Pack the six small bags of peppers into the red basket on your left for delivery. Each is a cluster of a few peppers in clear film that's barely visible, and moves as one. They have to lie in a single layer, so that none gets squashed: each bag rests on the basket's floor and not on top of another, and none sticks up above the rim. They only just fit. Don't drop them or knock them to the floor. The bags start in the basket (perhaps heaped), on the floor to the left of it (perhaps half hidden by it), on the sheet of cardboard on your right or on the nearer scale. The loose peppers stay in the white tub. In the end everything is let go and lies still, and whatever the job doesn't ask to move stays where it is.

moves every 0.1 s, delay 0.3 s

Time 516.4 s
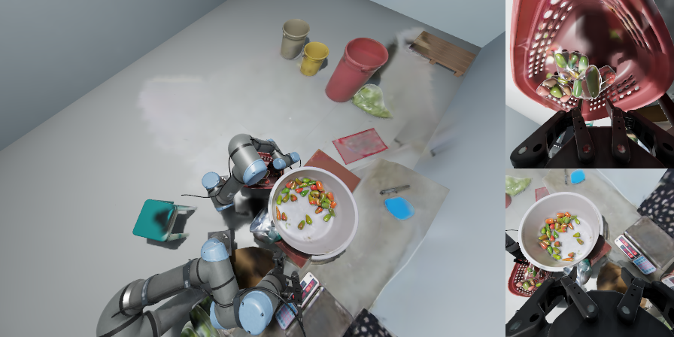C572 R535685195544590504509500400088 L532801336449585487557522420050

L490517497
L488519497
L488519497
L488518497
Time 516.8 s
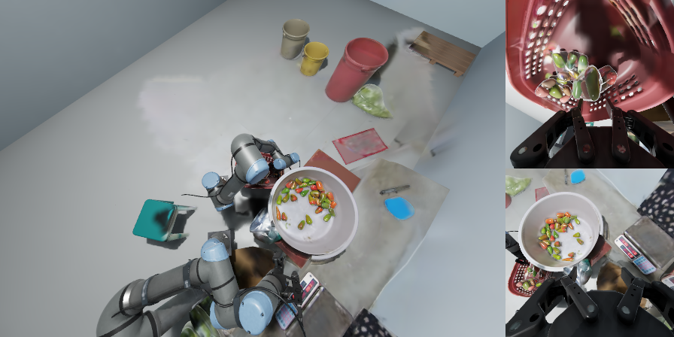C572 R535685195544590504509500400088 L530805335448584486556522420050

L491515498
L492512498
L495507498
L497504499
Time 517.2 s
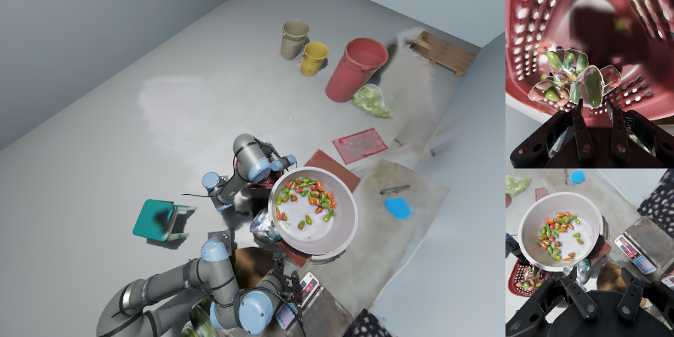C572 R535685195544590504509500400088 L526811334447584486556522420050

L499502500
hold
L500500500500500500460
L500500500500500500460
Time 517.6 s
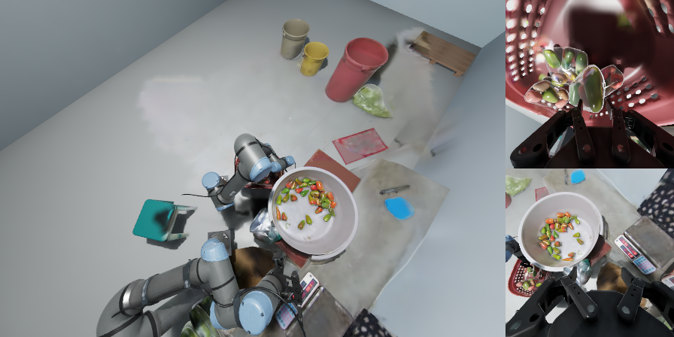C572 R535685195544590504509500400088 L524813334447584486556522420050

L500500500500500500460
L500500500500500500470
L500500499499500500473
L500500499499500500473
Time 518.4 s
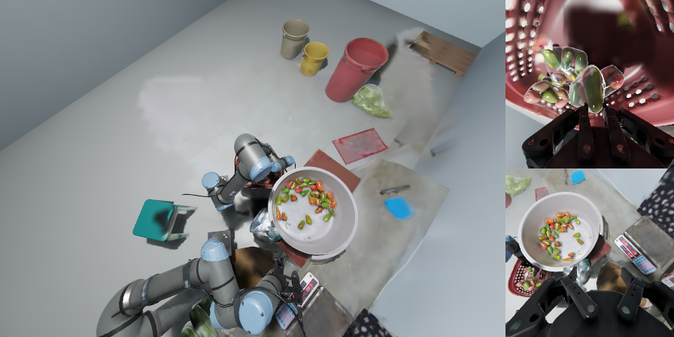C572 R535685195544590504509500400088 L524813334447584486556521420027

hold
L500498500
L500496500
L500489501
L502484503500501498490
L506480507501504495490
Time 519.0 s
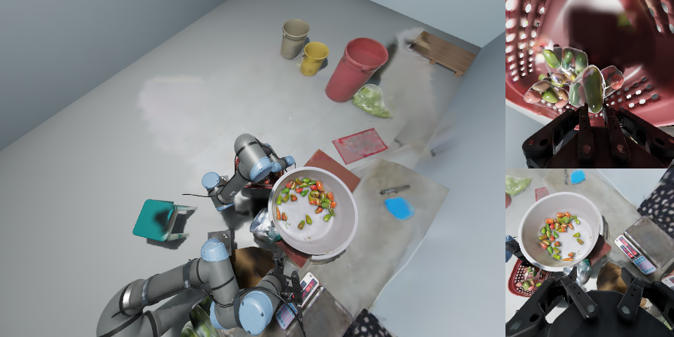C572 R535685195544590504509500400088 L524813334447584486556522420027

L509480511501507491490
L514480517503511487490
L516481521504514484490
L521486527506519481490
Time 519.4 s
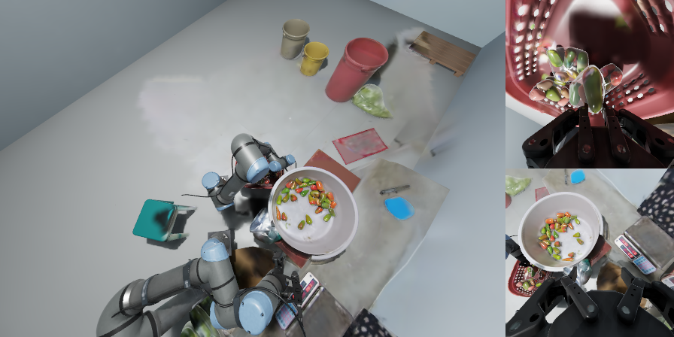C572 R535685195544590504509500400088 L525808335450586488554520418027

L523490530507522479490
L523494530509522480490
L521496528509520482490
L518498524509516487490
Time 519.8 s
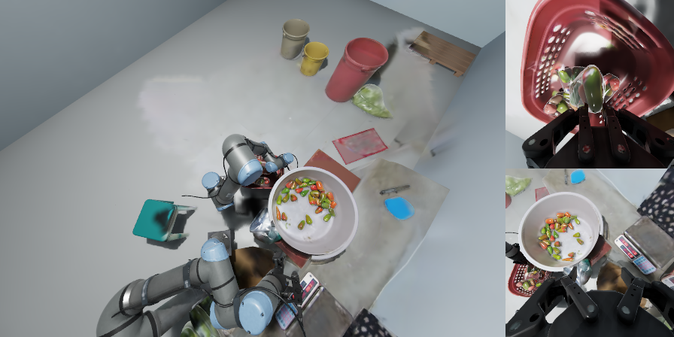C572 R535685195544590504509500400088 L532803344471596503538514409027

L515498520507514489490
L510499513505509493490
L506500509503507495490
L503500504502503498490
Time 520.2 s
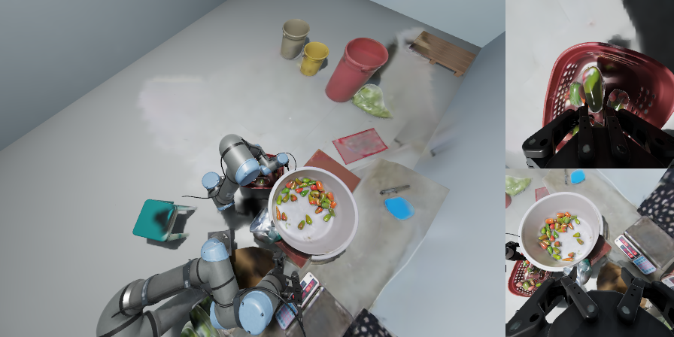C572 R535685195544590504509500400088 L539802352491598518520519404026

L500500502
hold
hold
hold
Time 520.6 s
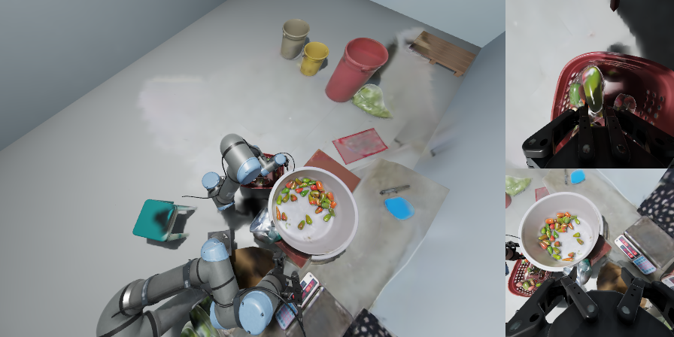C572 R535685195544590504509500400088 L541802354497598521515521403026

hold
L500503501
L499506501501500501490
L499515501501500502490
L498522500
L500530500
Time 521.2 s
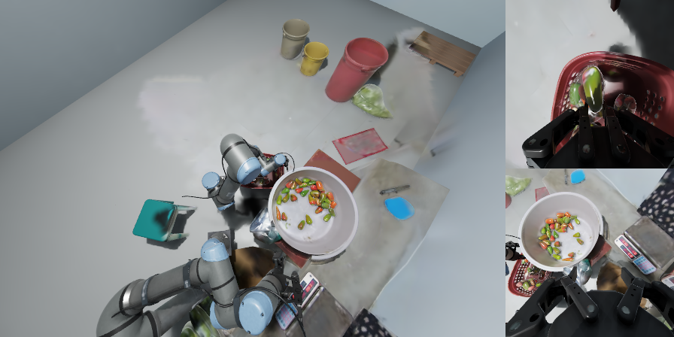C572 R535685195544590504509500400088 L541802355497598521515521403026

L500534500
L500536500
L501534500
L501529501
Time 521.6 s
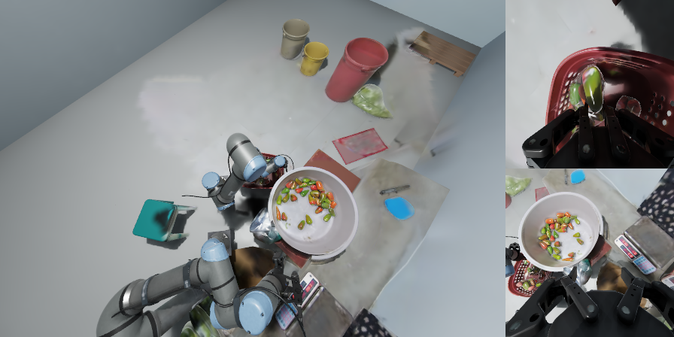C572 R535685195544590504509500400088 L540812355495597522514522404026

L501526500
L501519500
L501515500
L501508500
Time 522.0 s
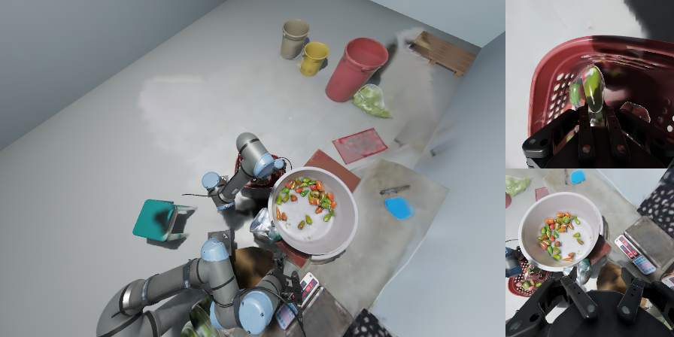C572 R535685195544590504509500400088 L540823355495597522514522404026

L501506500
L500502500
L500502500
L500501500500500501514
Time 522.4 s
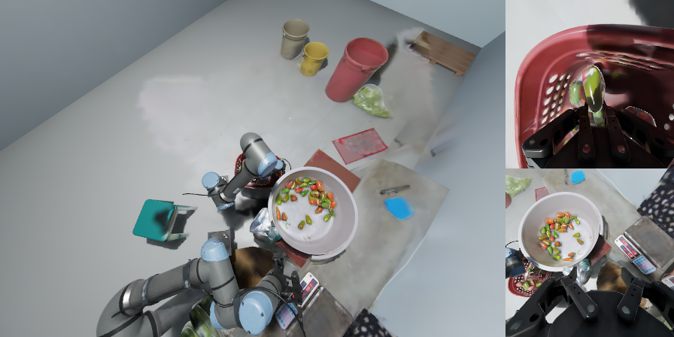C572 R535685195544590504509500400088 L540827355495597522514522404026

L500501500500500501513
L500501500500500501513
L500500500500500500506
hold
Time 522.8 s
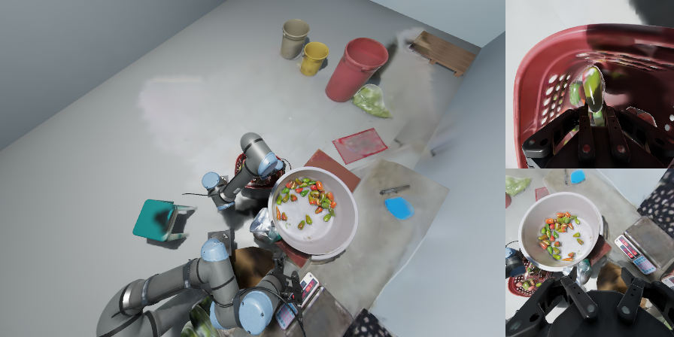C572 R535685195544590504509500400088 L540827355494597522514523404034

hold
L500498499
L501496499
L499489497
L498483496500502500500
L489482493499506501505
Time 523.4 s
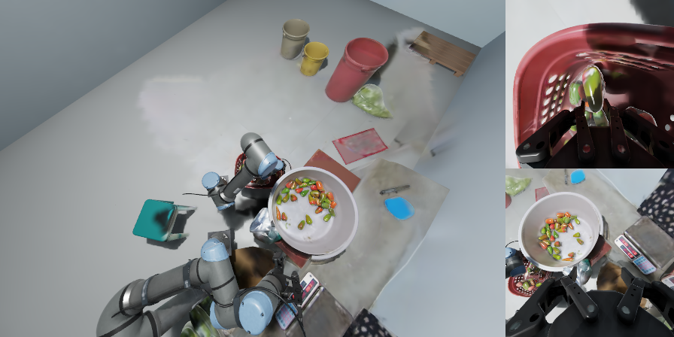C572 R535685195544590504509500400088 L540827355494597522514523404039

L481485491499510501505
L468490489498515502509
L461493490498518501505
L455501490498521502509
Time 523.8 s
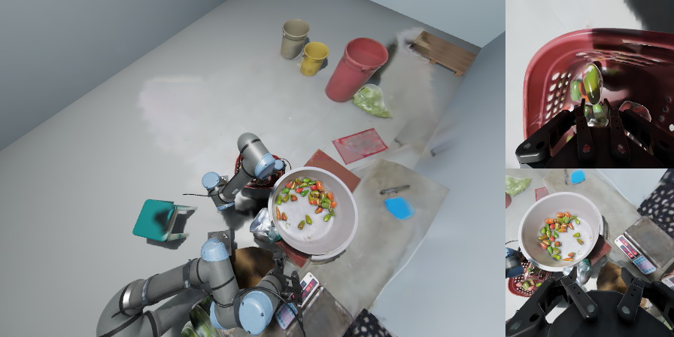C572 R535685195544590504509500400088 L538822353495597522510522403042

L454507491498522502505
L461510493499519502506
L468510494499515501500
L480506496500509501500
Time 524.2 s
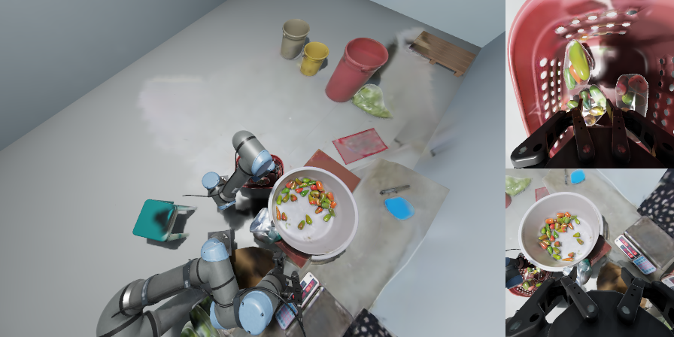C572 R535685195544590504509500400088 L524821349497598520487520403051

L487504497499506501500
L495501499
L497501500
hold
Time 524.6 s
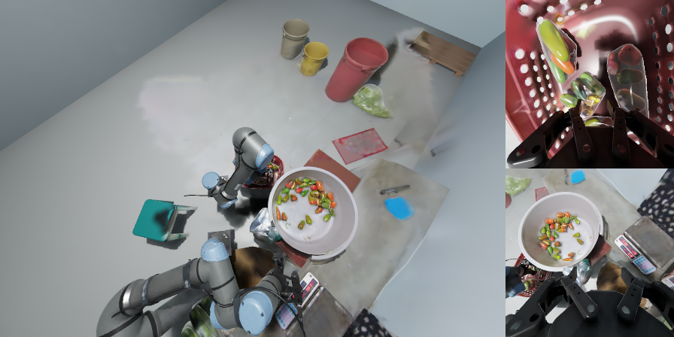C572 R535685195544590504509500400088 L513824347499598519469518407055

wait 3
L499502501
L500505502500499500500
L500511503
L501515504500498499500
L500518505
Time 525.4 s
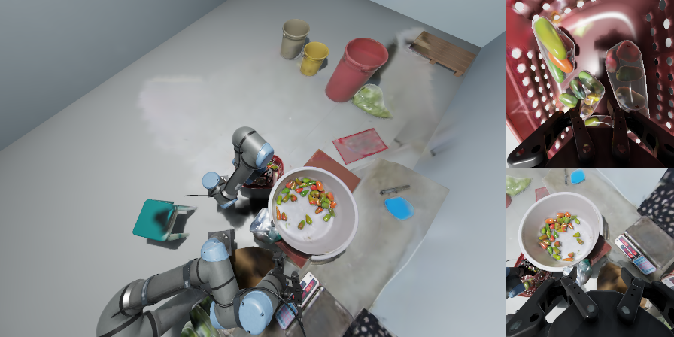C572 R535685195544590504509500400088 L512825347499598519468518407055

L501519505
L501517504
L501515503
L501509502
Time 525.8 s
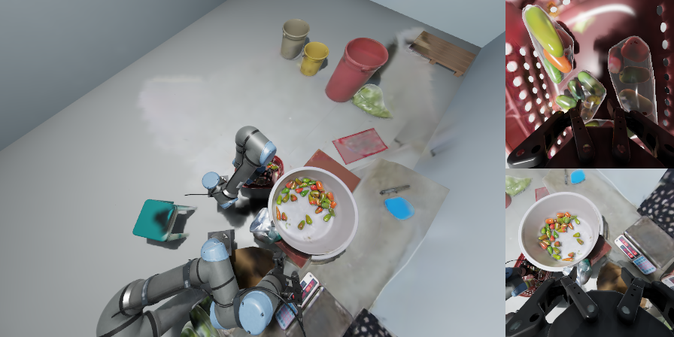C572 R535685195544590504509500400088 L512830348500598519470518406055

L501506502
L501502501
hold
L501500501500500500460
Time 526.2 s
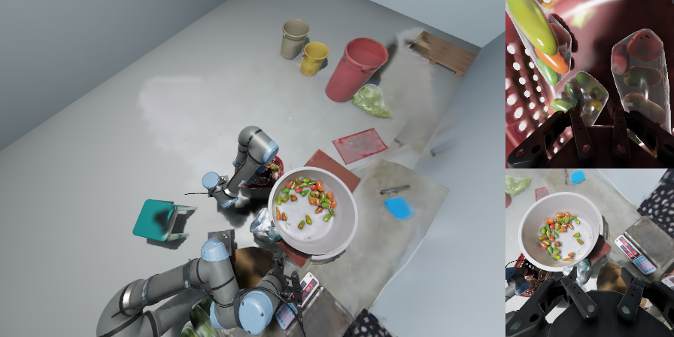C572 R535685195544590504509500400088 L512835349499598519470518406055

L501499501500500500460
L500499501500500500460
L500499501501500500464
L500499500501500500466
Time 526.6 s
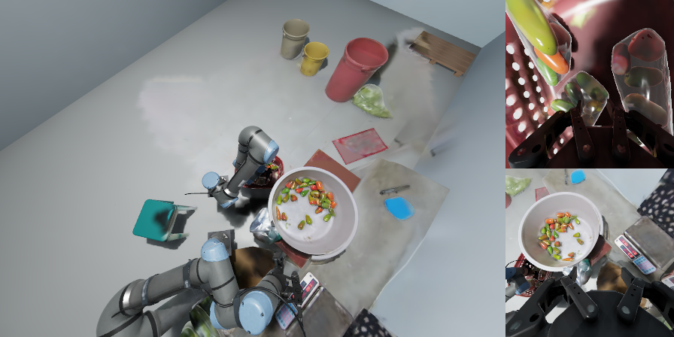C572 R535685195544590504509500400088 L512835349499598519470518406036

L500500500500500500467
L500500499499500500467
hold
hold
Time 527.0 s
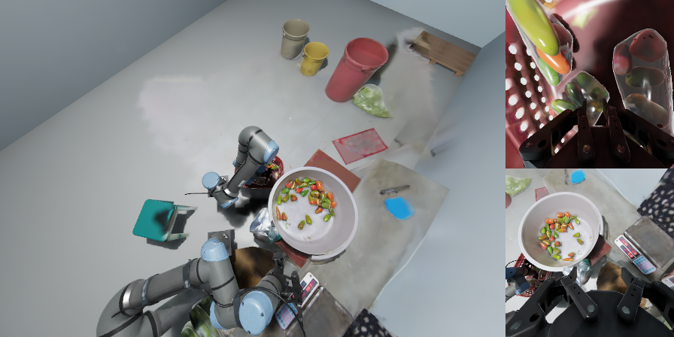C572 R535685195544590504509500400088 L513835349500598519470518406033

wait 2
L500498500
L500496500
L498491502500503500490
L497488503500506500490
L494485507500512500490
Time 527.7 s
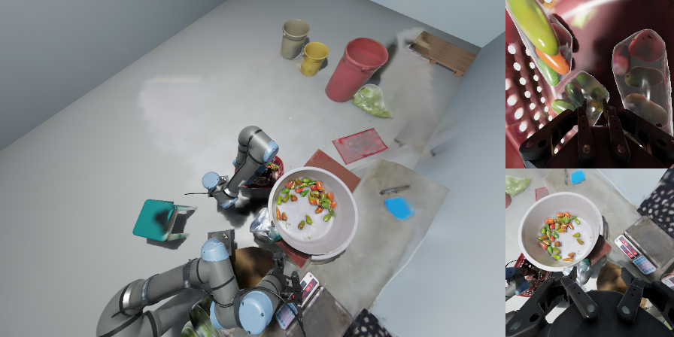C572 R535685195544590504509500400088 L513834349500598519470518406033

L493485509500516500490
L491485512500520500490
L491486512500521500490
L492490512500520500490
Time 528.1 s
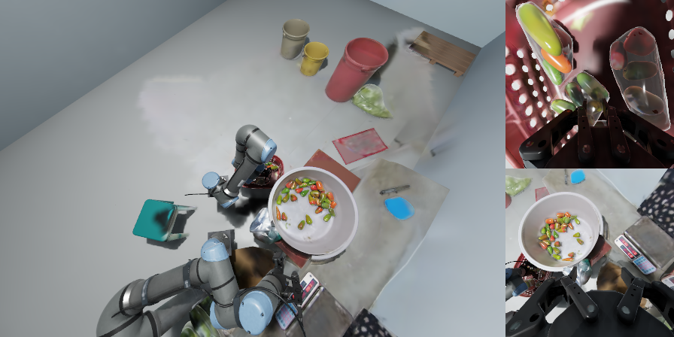C572 R535685195544590504509500400088 L511829351502598519458518411033

L492494511500518500490
L494498508500513500490
L495499505500509500490
L498500502500504500490
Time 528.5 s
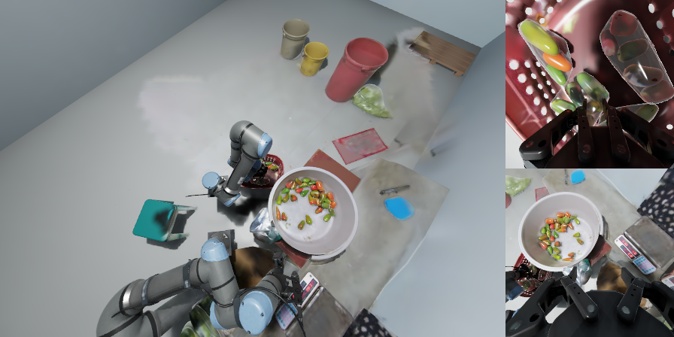C572 R535685195544590504509500400088 L508825356507598518438518424033

hold
hold
hold
hold
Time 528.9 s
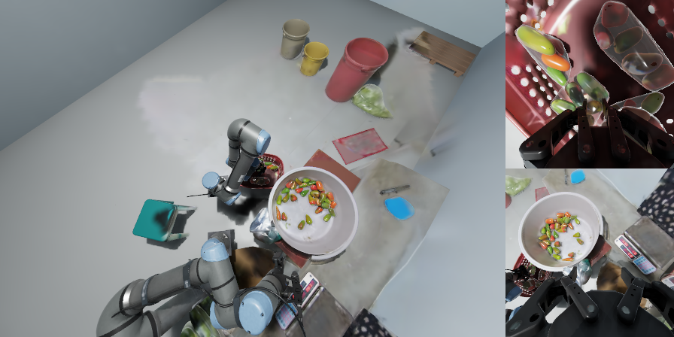C572 R535685195544590504509500400088 L507825357508598518432518429033

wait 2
L501503500499499500490
L501506500498499500490
L502513501497498500490
L502517501
L502518501
L501515501
L501509501
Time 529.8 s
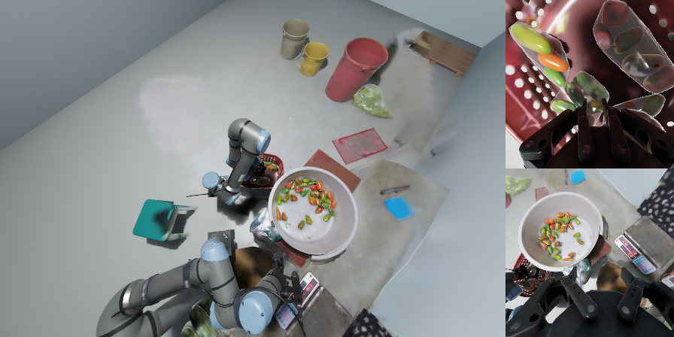C572 R535685195544590504509500400088 L507829357508599515433516428033

L501506501
L501502501
hold
L501500501500500500514
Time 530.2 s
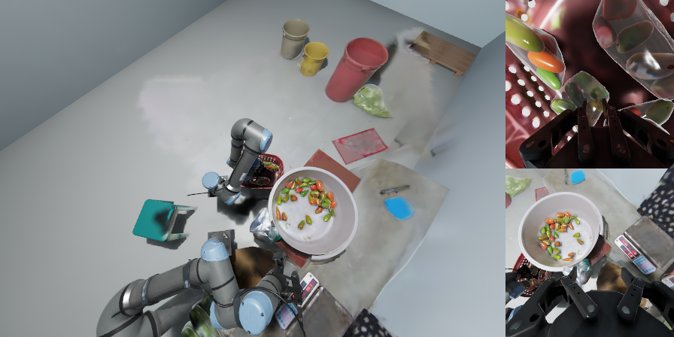C572 R535685195544590504509500400088 L507833357508599515433516427033

L501500501500500500513
L500500500500500500513
L500499500500500500507
hold
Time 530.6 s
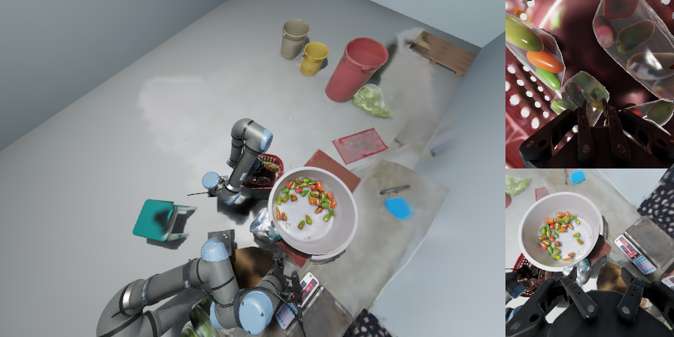C572 R535685195544590504509500400088 L507833357508599515433516427036

hold
hold
hold
L500498500
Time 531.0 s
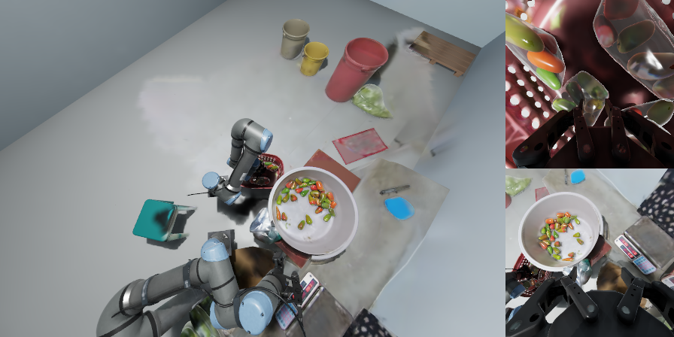C572 R535685195544590504509500400088 L507833357508599515433516427046

L500496499
L499490498
L499485496499499500500
L499480491496496501500
L500479487494493503500
L501479480491488505512
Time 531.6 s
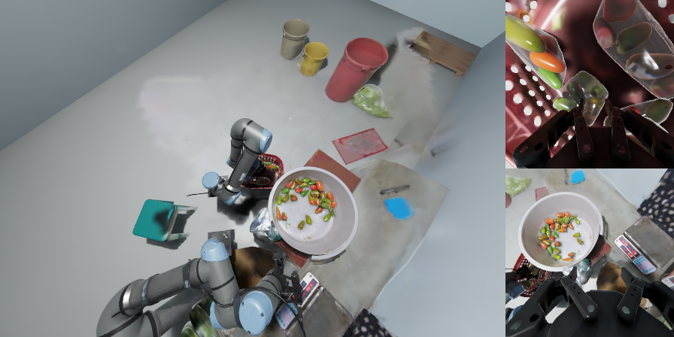C572 R535685195544590504509500400088 L507831357507599515433516427046

L501480477489485507512
L503484472486479510522
L505488469484477512511
L506493468485476514521
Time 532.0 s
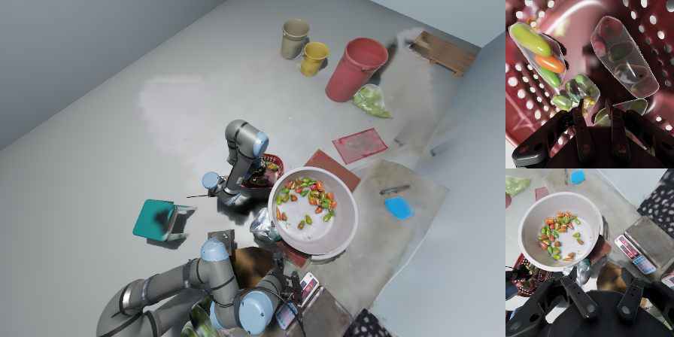C572 R535685195544590504509500400088 L507824351502600506441506420052

L505496470486478514510
L504498475489482512512
L503498480491485510500
L502498487495491507500
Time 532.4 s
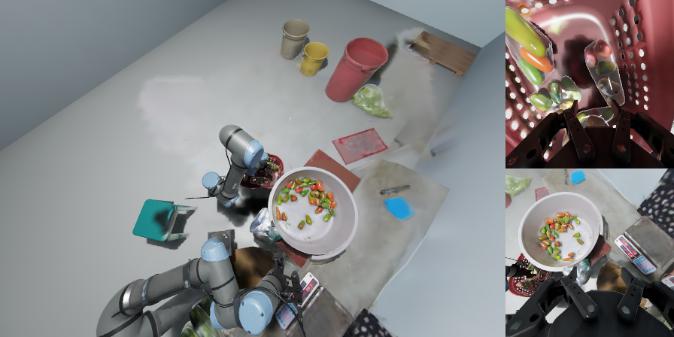C572 R535685195544590504509500400088 L508820340487598486466482407074

L502499491496494505500
L501500496498498502500
L501501498
hold
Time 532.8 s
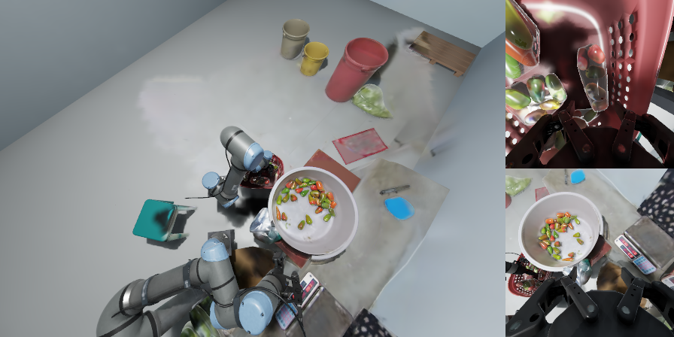C572 R535685195544590504509500400088 L509819333479594473486470406081

hold
L500503500
L500505499
L498510497
L497514495
L495519493
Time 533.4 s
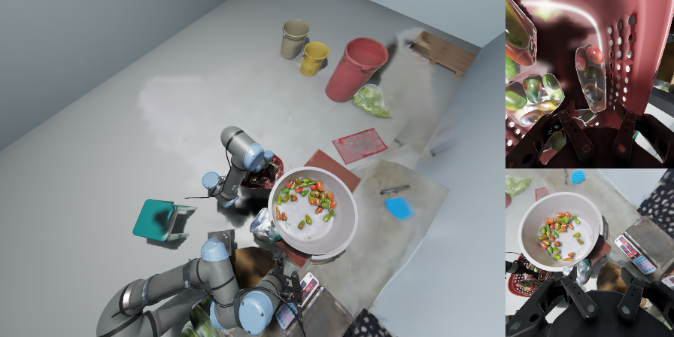C572 R535685195544590504509500400088 L509819332479593472487468406081

L495522493
L494523492
L494523492
L495521492
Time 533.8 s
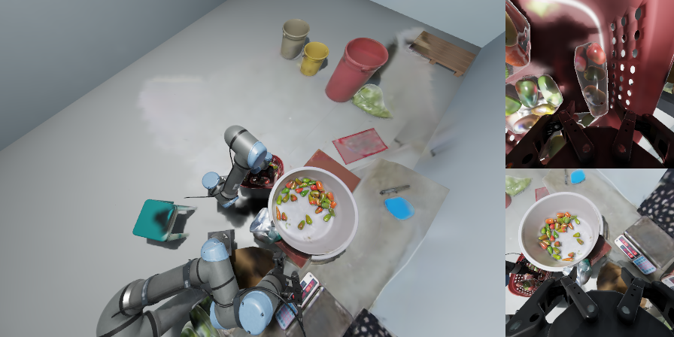C572 R535685195544590504509500400088 L508825331479594472487469406081

L495521493
L496517494
L496514495
L498508496
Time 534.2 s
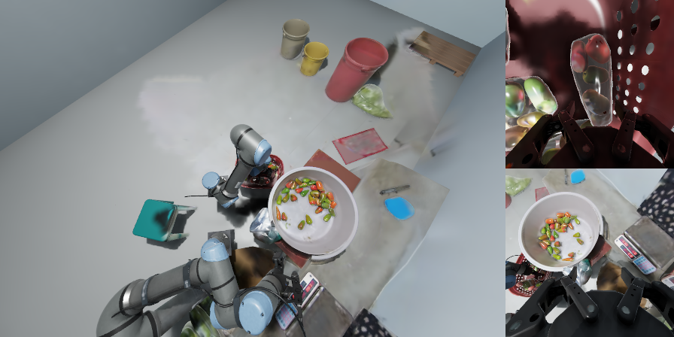C572 R535685195544590504509500400088 L506832329479594472487469406081

L498506497
L499503498
L499502499
L499500499500499500460
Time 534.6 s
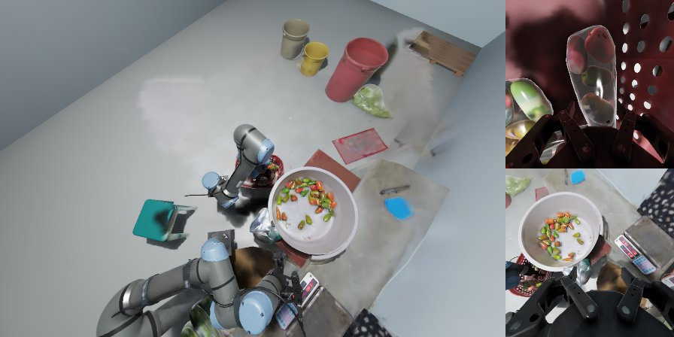C572 R535685195544590504509500400088 L506836327479594472487469406081

L499500499500499500460
L500500499500500500460
L500500501500500500460
L500500501500500500460
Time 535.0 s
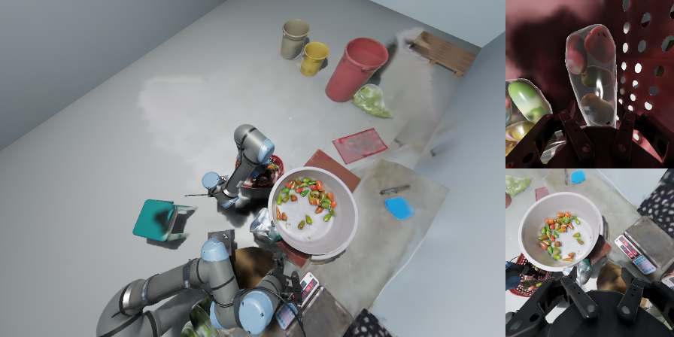C572 R535685195544590504509500400088 L505837327479594472488469406071

L500500501500500500460
L500500500500500500460
hold
L500498500
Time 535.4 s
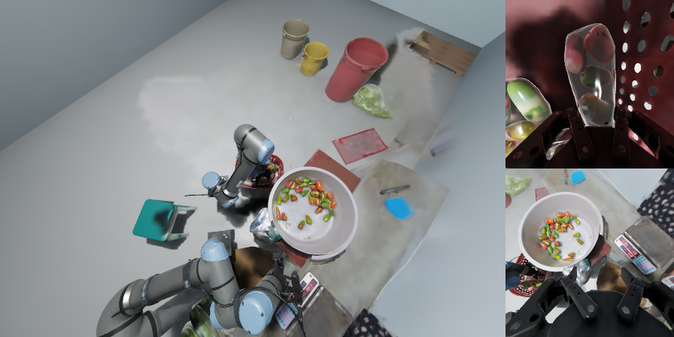C572 R535685195544590504509500400088 L505837327479593471488468406061

L500495500
L502488500500499500490
L503481500500498500490
L510474499501493499490
L515470498502488499490
L524468497502481499490
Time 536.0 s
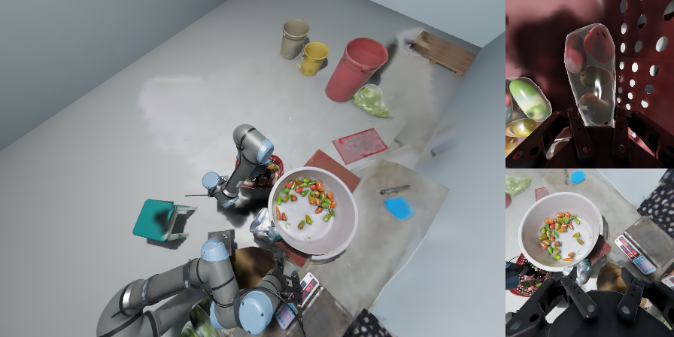C572 R535685195544590504509500400088 L505835327479593471488468406060

L529468497502477499490
L538473496501471499490
L544478496501467499490
L544486496499467499490
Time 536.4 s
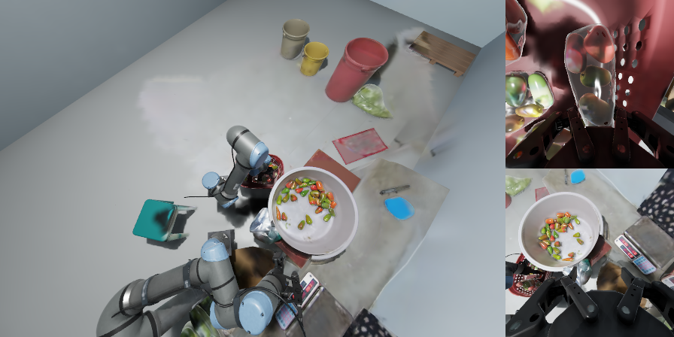C572 R535685195544590504509500400088 L511824326485594470504470405060

L541491496499469499490
L533495498498476499490
L528498497498480500490
L518499498498487500490
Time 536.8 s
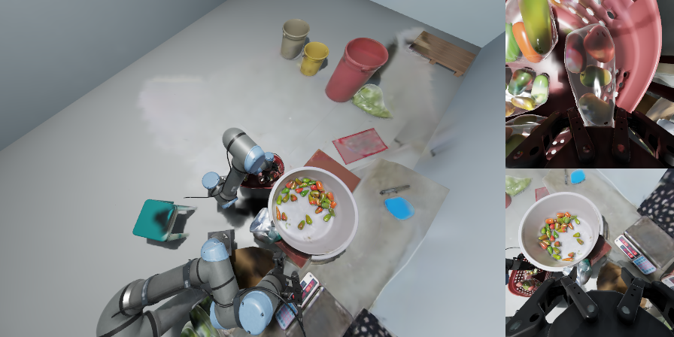C572 R535685195544590504509500400088 L528817325500594466544470416060

L513499498499490500490
L505499499499496500490
L503500500
hold
